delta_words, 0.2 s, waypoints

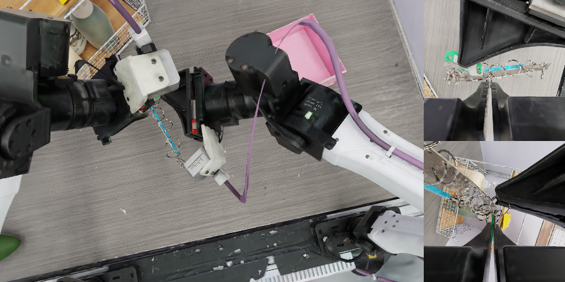R -86 481 172, -93 36 -3, -36 -93 -2, 4. L -110 470 137, 60 74 29, 40 4 -92, 2. Camera 764, 0 98 18, 100 0 0

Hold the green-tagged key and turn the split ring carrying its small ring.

R right 15 down 25 away 9 tipnear 1 cw 2 tipright 3 close 4 L up 24 near 27 cw 1 tipright 3 close 2
